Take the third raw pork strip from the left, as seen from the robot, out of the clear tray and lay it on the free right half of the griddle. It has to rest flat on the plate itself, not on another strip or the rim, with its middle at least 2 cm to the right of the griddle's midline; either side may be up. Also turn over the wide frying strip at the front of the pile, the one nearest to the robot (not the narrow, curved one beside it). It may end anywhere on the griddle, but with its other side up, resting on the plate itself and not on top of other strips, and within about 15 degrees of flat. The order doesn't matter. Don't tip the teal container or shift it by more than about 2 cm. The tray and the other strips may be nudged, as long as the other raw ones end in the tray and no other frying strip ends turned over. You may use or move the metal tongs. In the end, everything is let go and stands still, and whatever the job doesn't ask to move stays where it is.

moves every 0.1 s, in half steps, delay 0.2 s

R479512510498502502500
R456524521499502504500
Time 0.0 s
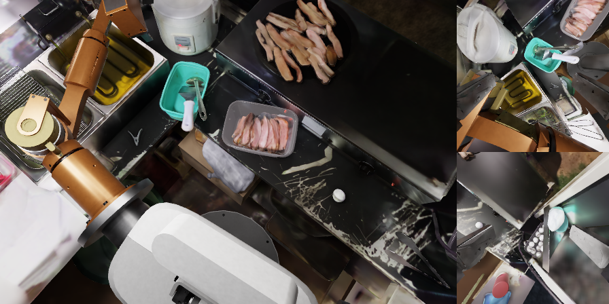C571 R646626274529582550594467500084e661565166 L452643374515597520528516405084e419643399

R431540532497502505494
R415552541494504507494
R403560548492506507492
R396564551492506508494
R395564550492504508493
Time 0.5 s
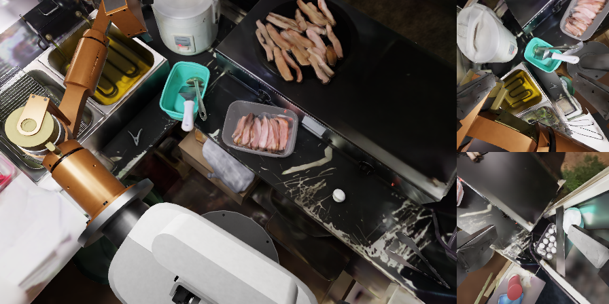C571 R627637284526585545596472496075e651554183 L452643374515597520528516405084e419643399

R395564550492504508494
R393566550492506508492
R395566550492506507493e404484620
R395564550494504509493e407498614
R395564550494504509494
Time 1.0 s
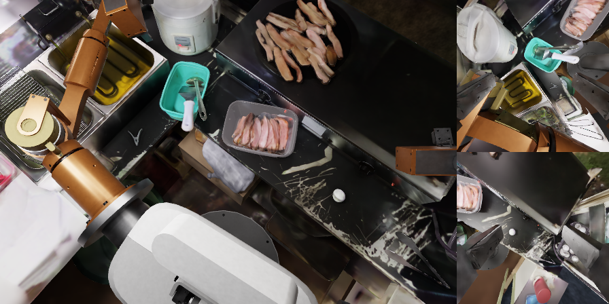C571 R599655298521590537598480493065e629545216 L452643374515597520528516405084e419643399

R393566550492506508492
R393566550492506508493
R395566550492506508493
R395566550492506508494
R393566550492504508492
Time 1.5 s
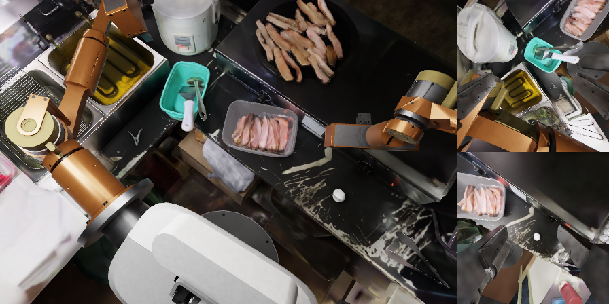C571 R567674314515595529599488488051e605554247 L452643374515597520528516405084e419643399

R395564550494506509494
R395564550494506509493
R393566550492506508494
R395570548492506508493
R397574549494506509494
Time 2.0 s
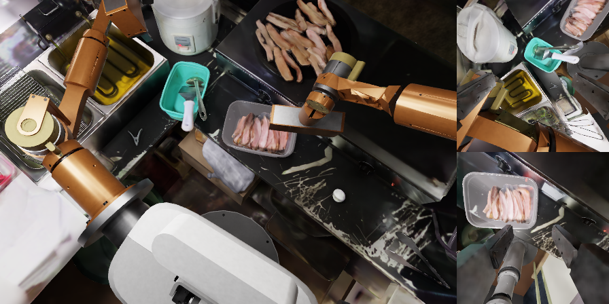C571 R541690326509597522598495483041e588571267 L452643374515597520528516405084e419643399

R411586542494504507495
R420598536495502505500e457618556
R439594525e469608546
R458588515
R474568508
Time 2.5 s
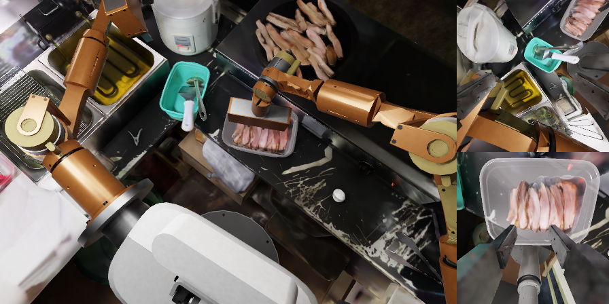C571 R518716338504598517598500480034e575598283 L452643374515597520528516405084e419643399

R486544507
R492520500
hold
hold
hold
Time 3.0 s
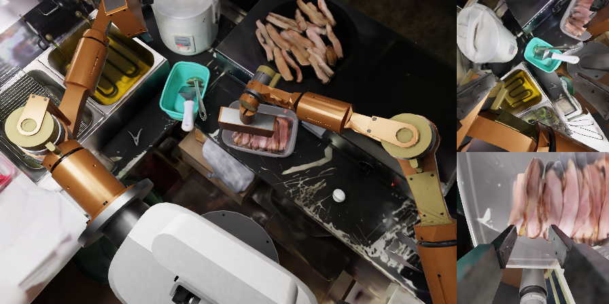C571 R515725338504599516598499481034e574612287 L452643374515597520528516405084e419643399

hold
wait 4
R503520503493506503500
R507540504487510505500
R505548503489508504500
R503548503491506502500e518578512
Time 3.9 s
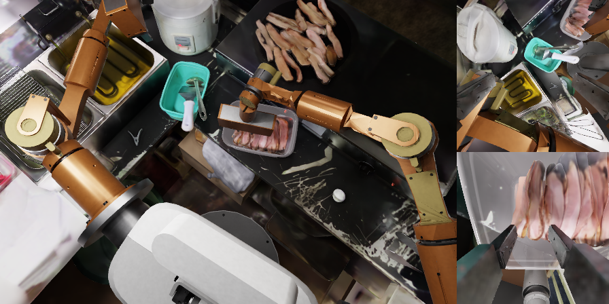C571 R516728339503599512597500476034e575616288 L452643374515597520528516405084e419643399

R502540500496504501500
R498532498
R500516498500500500495
R500504498498500500495
R500500500500500500495
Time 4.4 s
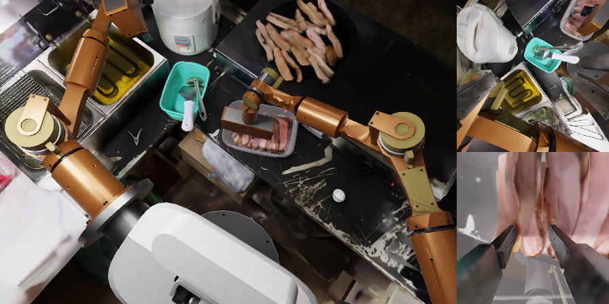C571 R516736340502600509596501474031e578629290 L452643374515597520528516405084e419643399

R498502500500500500495
R500500500500498500495
R500500498500498500495
R500500500500500500495
R500500500500500500495
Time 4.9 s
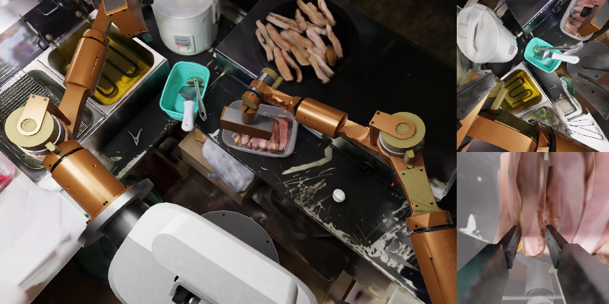C571 R516736340502600509596501474024e579630291 L452643374515597520528516405084e419643399

R500500500500500500495
R500500500500500500495
R500500500500500500495
R500500500500500500495
R500500500500500500495
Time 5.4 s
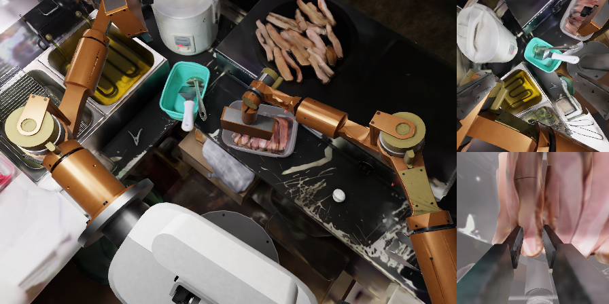C571 R516736340502600509596500474018e579630291 L452643374515597520528516405084e419643399

R500500500500500500495
R500500500500500500507
hold
hold
hold
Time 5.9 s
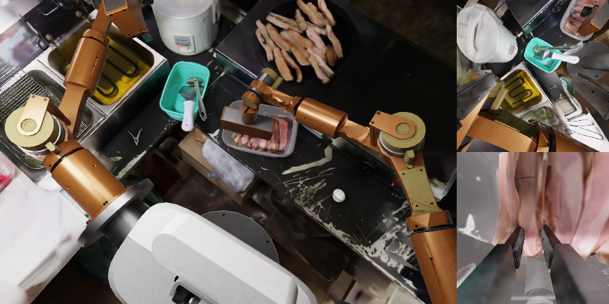C571 R516736340502600509596500474016e579630291 L452643374515597520528516405084e419643399

hold
R502478502
R501456506
R503422513
R504396519498498500500
R506398520e509458496
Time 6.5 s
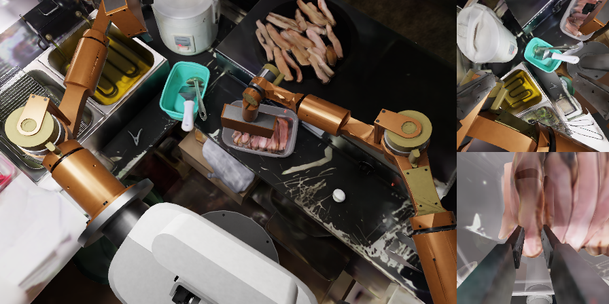C571 R516728340502600508596500474016e580626290 L452643374515597520528516405084e419643399

R504408517e509464496
R503434515
R504456509
R501478504
R500496502
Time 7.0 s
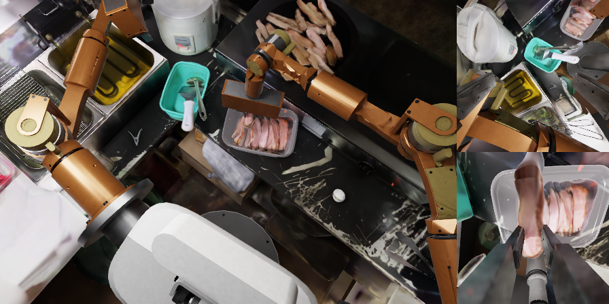C571 R517707344502600507597500474016e581616289 L452643374515597520528516405084e419643399

hold
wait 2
R520486500
R538474502502502500500
R569456505
R595440505502502498500
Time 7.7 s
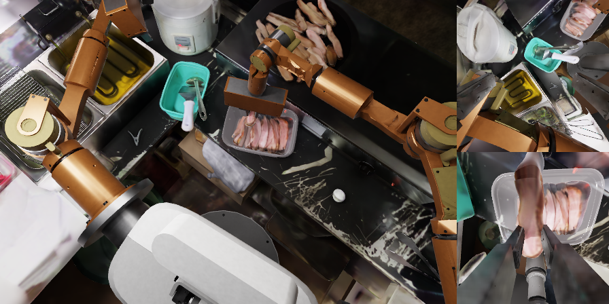C571 R522704345502600508597500474016e587612288 L452643374515597520528516405084e419643399

R609440506
R619442508504502499500
R623454507
R627462508502504498500
R630474506504504499500
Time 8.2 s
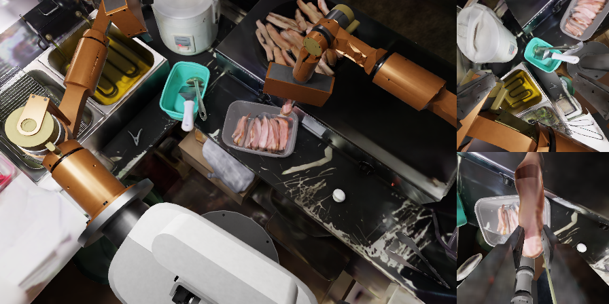C571 R550689346503599510596500473016e609602284 L452643374515597520528516405084e419643399

R632482505
R632492507502504500500
R630502506504504499500
R634504505
R634504505502504500500
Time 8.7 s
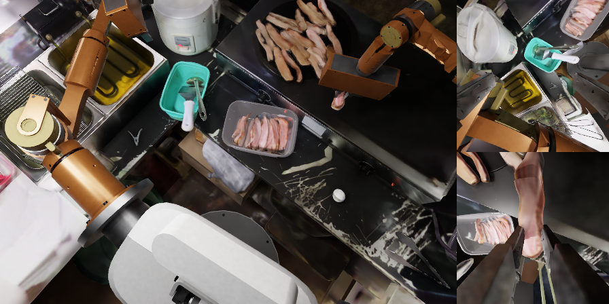C571 R585684348504599514596500471016e634597274 L452643374515597520528516405084e419643399

R634506505502506498500
R632508505504504499500
R619518498
R609526489502504500500
R559544472e537506471
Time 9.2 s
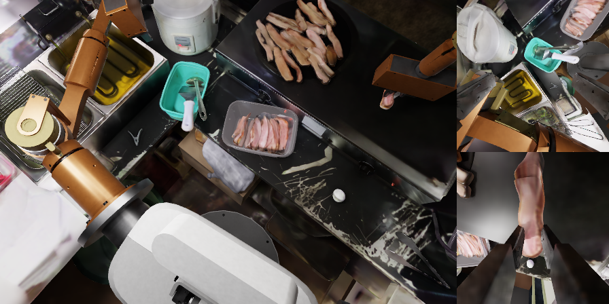C571 R620687349505599516595500469016e651599264 L452643374515597520528516405084e419643399

R509560461e522504482
R490560461
R489556465
R490552469
R492550472
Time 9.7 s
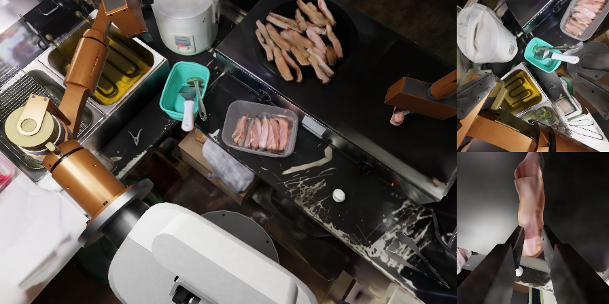C571 R626701341505598517595500468016e659602259 L452643374515597520528516405084e419643399

R493542478
R496534483
R498518489500500498526
R498504498500500500526
R500500500500500500508
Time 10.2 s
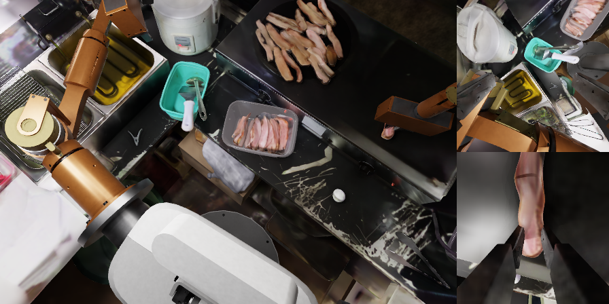C571 R624711335506598516595500468033e661605258 L452643374515597520528516405084e419643399

hold
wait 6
R496478501502498500500
R491456504
R470428514510492500500
R450410524518486500500
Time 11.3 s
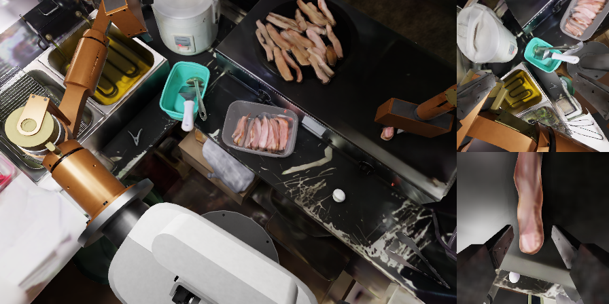C571 R623707335506598517595500468042e661603258 L452643374515597520528516405084e419643399

R418436537529480500500
R392470545535474500500
R381486547537472500500
R378490549537472500500
R378492549537470500500e444486541
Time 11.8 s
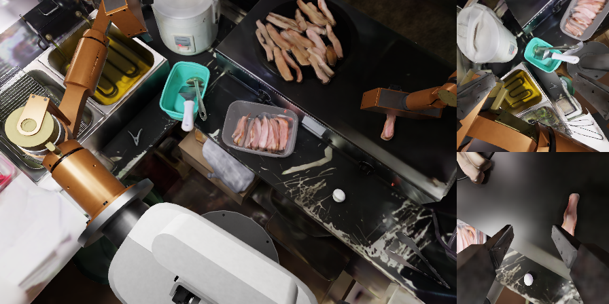C571 R601693346499590544599506488042e655595259 L452643374515597520528516405084e419643399

R377494548537470500500e439492544
R377494548537472498500
R376494550537472498500
R388500563533472499500
R398512573531476499500
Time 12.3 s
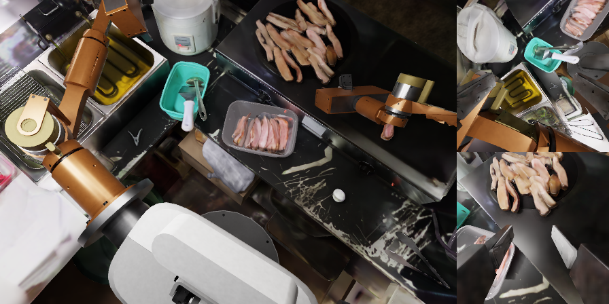C571 R568690360485568571599505517042e641598270 L452643374515597520528516405084e419643399

R422518573523484499500
R442524569514488501500
R462518551508492502500
R478514534504496499500
R492508519
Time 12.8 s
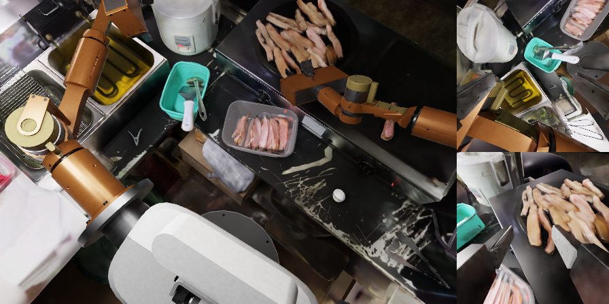C571 R549694379473554580595501531042e631611281 L452643374515597520528516405084e419643399

R497502503
hold
hold
R500520510504498499500
R498538520509496496500
R499554524510496494500
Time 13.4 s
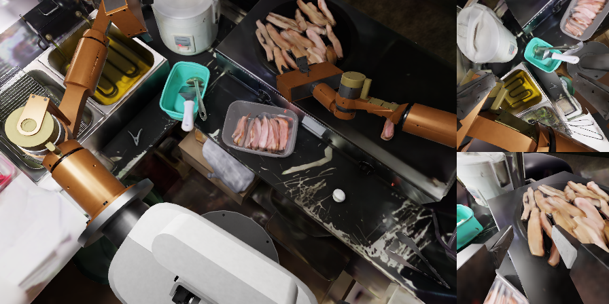C571 R547695382472552581594498533042e629617283 L452643374515597520528516405084e419643399

R497560524510496494500
R497552514
R497542503
R500534502
R500530500
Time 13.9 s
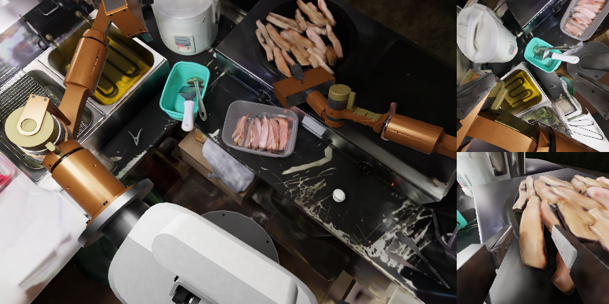C571 R548710386473549583593492535042e628630285 L452643374515597520528516405084e419643399

R500518498500500500495
R500504500500500500495
R500500500500500502495
R500500500500500502495
R500502500500500500495
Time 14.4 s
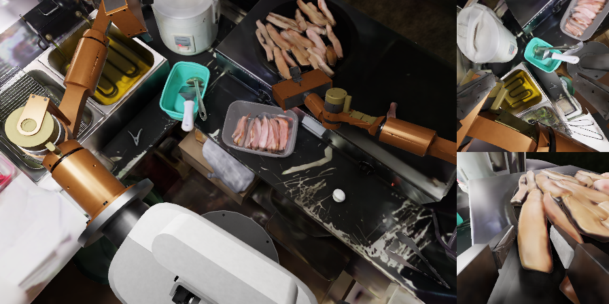C571 R548712387472547584593492535036e628634285 L452643374515597520528516405084e419643399

R500500500500500500495
R500500498500500500495
R498502498498502502495
R498500500498502502495
R500500500500500500495
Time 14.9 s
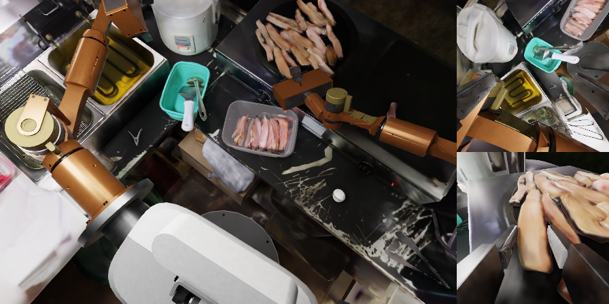C571 R548712387473548584593492535030e628634285 L452643374515597520528516405084e419643399

R500500500500500500495
R498500500500500500507
hold
hold
hold
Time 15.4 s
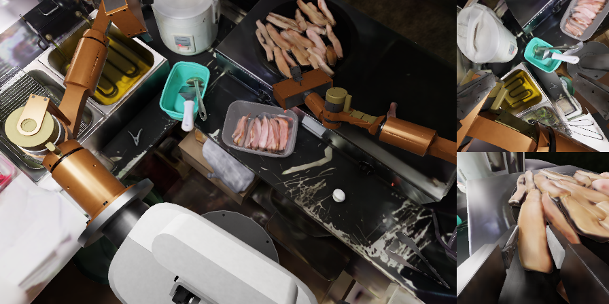C571 R548712387473548584593492535029e628632285 L452643374515597520528516405084e419643399

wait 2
R504480491
R506458483
R512438476
R517420471
R512434476
R509456486
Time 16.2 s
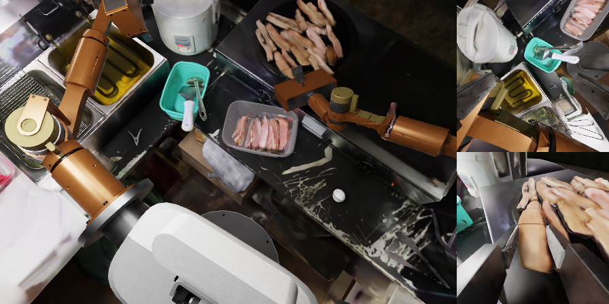C571 R548701381472549583593493536029e631625283 L452643374515597520528516405084e419643399

R506478493
R502494498
hold
hold
hold
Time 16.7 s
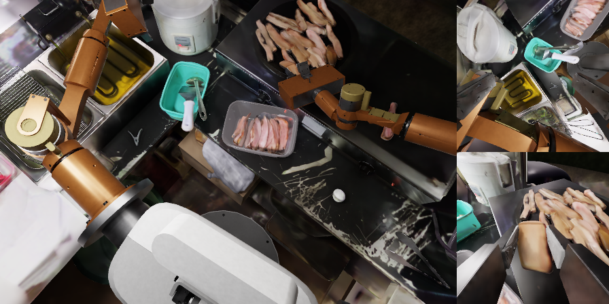C571 R549695379472548583593493536029e633616281 L452643374515597520528516405084e419643399

R513486499503496484500
R523474497509490469500
R538458496514480448500
R550448495518474430500
R555450494519470424500
R557458492518468420500
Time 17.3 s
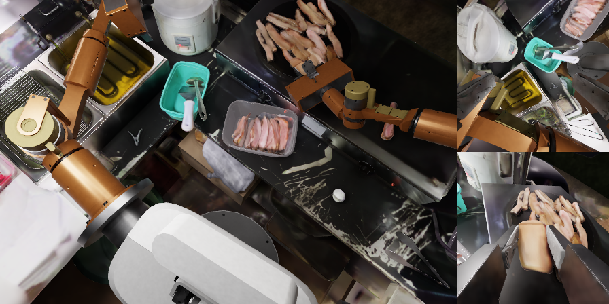C571 R558688378480550584578456544029e627601278 L452643374515597520528516405084e419643399

R555470494514466417500
R553480493512466417500
R551486493512468417500
R551490493510468416500
R551496491506466417500
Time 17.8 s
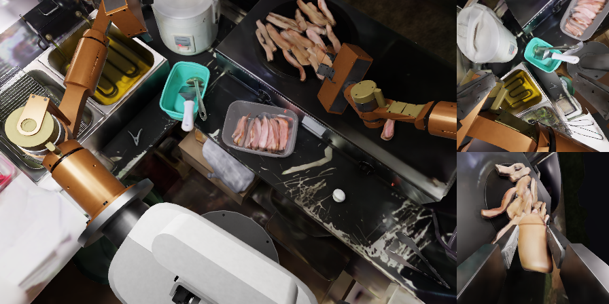C571 R573682376492550586507414550029e611579272 L452643374515597520528516405084e419643399

R553500491504466417500e434476491
R553504493502466416500e433486495
R551512493500466418500
R551514491496466417500
R551518491494468417500
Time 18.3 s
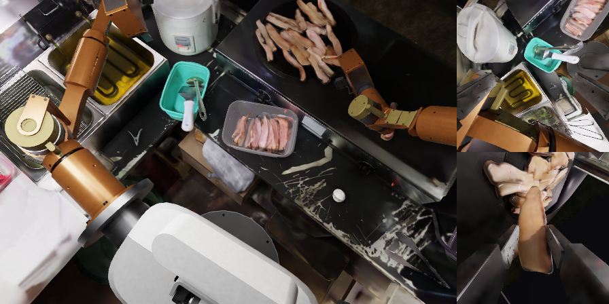C571 R590683373504549587423446534029e590573271 L452643374515597520528516405084e419643399

R547526484495470421500e456522513
R541538472494472427500e480528518
R521552460494486464500
R498558452492496490500
R494560454492498498500
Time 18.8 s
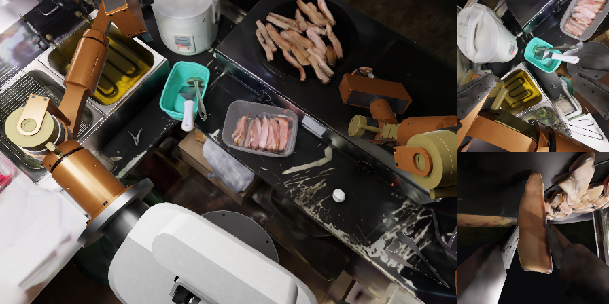C571 R599690368513548587401499516028e580577273 L452643374515597520528516405084e419643399

R495558460494498501500e563522522
R496556464e577524523
R499554469495502503500
R497546475
R497538479e552526516
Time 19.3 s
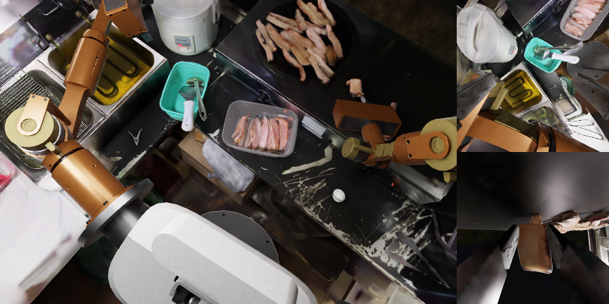C571 R598705357513553584401500515028e587584278 L452643374515597520528516405084e419643399

R498520489e549514509
R503504497
hold
hold
hold
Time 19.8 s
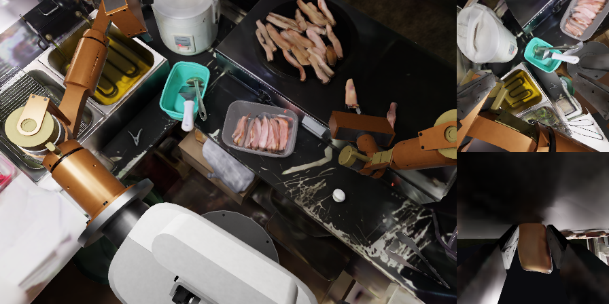C571 R598711354513554583401500515028e593588281 L452643374515597520528516405084e419643399

R500500502498500500526
R500500500498500500526
R500498500500500500508
hold
hold
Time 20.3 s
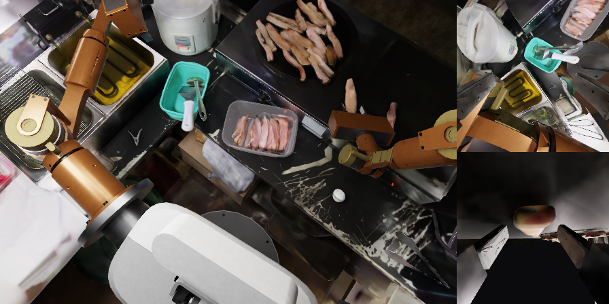C571 R597711354513554583401500515054e593588281 L452643374515597520528516405084e419643399

hold
R499482496
R498464491498502502500
R495436476491502502508e519424451
R494414464485500501508e516398428
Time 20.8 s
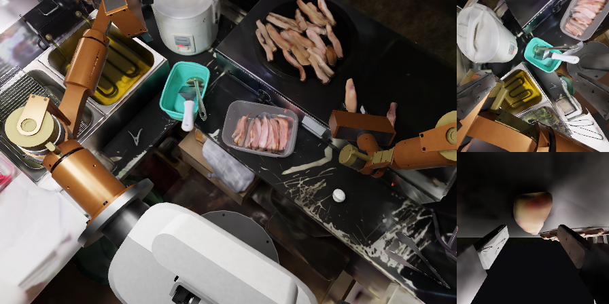C571 R597706352513556582401500515057e591579274 L452643374515597520528516405084e419643399

R493404449479502503513
R490408436474500505512
R491422441476500505510e445410400
R491436449479500503508
R493454466487500503505
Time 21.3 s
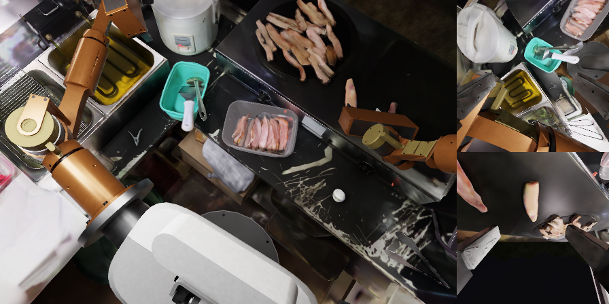C571 R594684337511573568401500516080e584558255 L452643374515597520528516405084e419643399

R495466478492500500500
R499486487
R498496498e499498496
hold
hold
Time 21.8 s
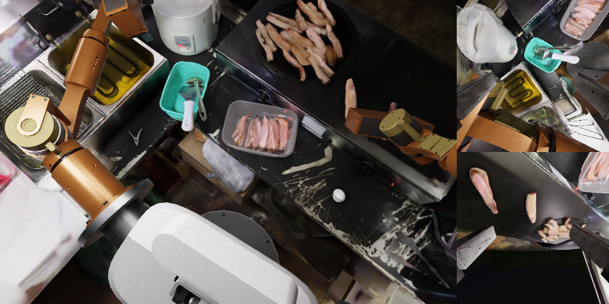C571 R594679333510577563401501515084e573551244 L452643374515597520528516405084e419643399

hold
hold
hold
hold
hold
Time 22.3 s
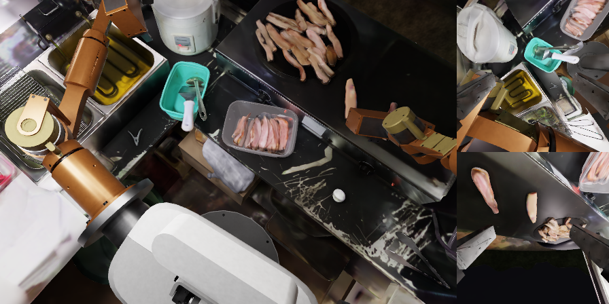C571 R594679333510577563401501516084e574550244 L452643374515597520528516405084e419643399

hold
hold
hold
hold
hold
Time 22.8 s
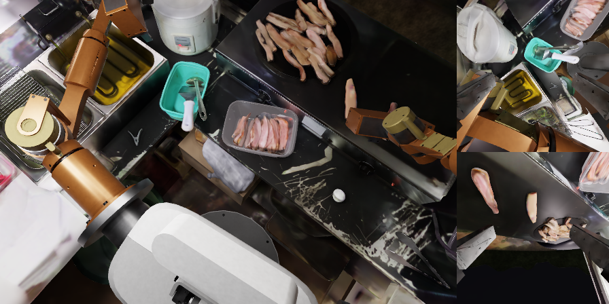C571 R594679333510577563401500516084e574550244 L452643374515597520528516405084e419643399

hold
hold
